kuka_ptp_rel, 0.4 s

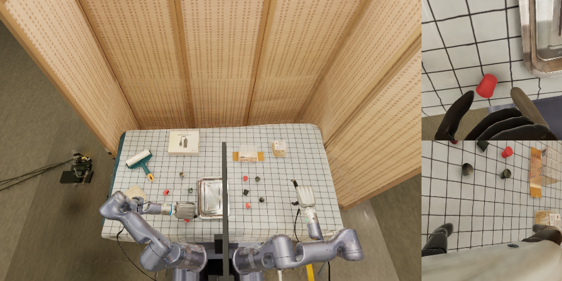R joints 5 -66 2 -93 -86 84 -8, 333 -389 176, 42 37 -83, 88 4 47, 104, tips -7 68 140, -12 157 139, -25 79 102, -36 78 79, -53 79 71. L joints -49 -70 11 -83 140 58 25, 239 170 69, -18 3 -98, -15 -99 0, 41, tips 35 90 118, 61 124 135, 54 76 86, 61 79 67, 72 81 52. Camera -83 13 1416, 50 3 -86, 3 -100 -2

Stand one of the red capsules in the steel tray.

L: PTP_REL {A1 2.82, A2 -3.64, A3 0.55, A4 8.97, A5 8.42, A6 8.64, A7 9.17}
L: GRIP(48.1)
